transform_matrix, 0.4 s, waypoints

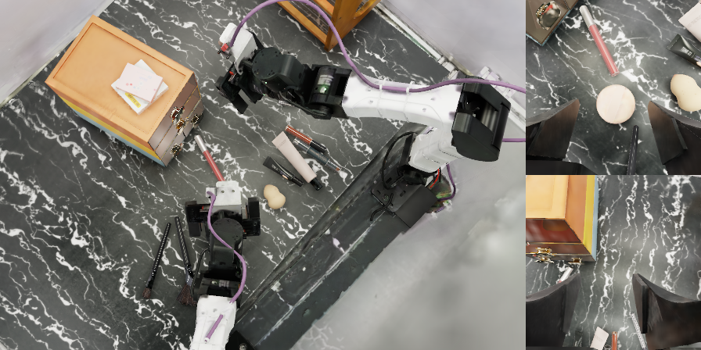R 387 -139 189, 85 21 -48, 24 -97 1, 68. L 233 45 55, 63 -55 -54, -67 -75 -1, 89. Camera 46 119 1264, 14 -15 -98, -71 -70 0
right matrix: 0.466 0.240 0.851 0.387 0.122 -0.971 0.207 -0.139 0.876 0.007 -0.482 0.189; gripper: 0.068
left matrix: 0.398 -0.665 0.631 0.233 -0.369 -0.746 -0.554 0.045 0.840 -0.012 -0.543 0.055; gripper: 0.089

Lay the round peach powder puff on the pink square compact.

right matrix: 0.475 0.247 0.844 0.388 0.124 -0.969 0.213 -0.139 0.871 0.004 -0.491 0.188
left matrix: 0.399 -0.664 0.633 0.233 -0.366 -0.748 -0.554 0.045 0.841 -0.011 -0.541 0.049; gripper: 0.080
